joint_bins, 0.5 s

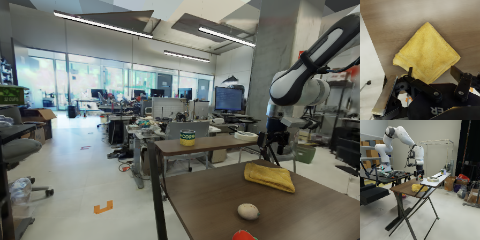R joints -6 45 -2 -96 1 143 -2, 672 -95 104, 2 -1 -100, 12 99 -1, 89. Camera 292 517 329, 90 -40 -16, -40 -91 6

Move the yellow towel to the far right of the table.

128 128 128 128 128 128 128 255
